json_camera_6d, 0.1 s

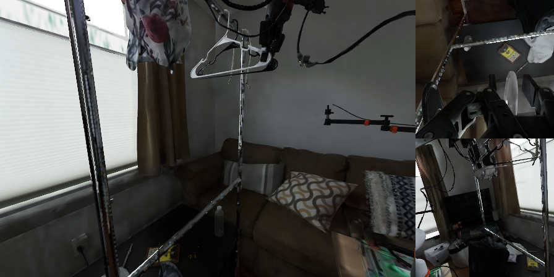R 198 -266 508, -15 93 33, -70 13 -70, 34. Camera 807, -1 -98 -17
{"arm": {"position": [0.198, -0.266, 0.508], "rotation": [0.695, 0.333, -0.637, -0.703, 0.131, -0.699], "gripper": 0.034}}

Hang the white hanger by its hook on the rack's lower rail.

{"arm": {"position": [0.197, -0.265, 0.508], "rotation": [0.695, 0.334, -0.637, -0.703, 0.130, -0.699], "gripper": 0.031}}
